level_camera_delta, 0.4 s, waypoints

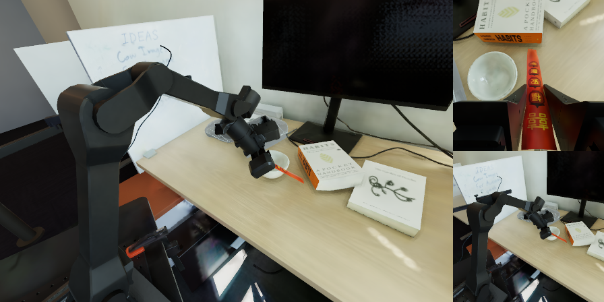R 84 367 440, 53 84 11, 9 7 -99, 19. Camera 516, -6 58 81, 99 11 0

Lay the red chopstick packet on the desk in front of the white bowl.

R492544467501481478489
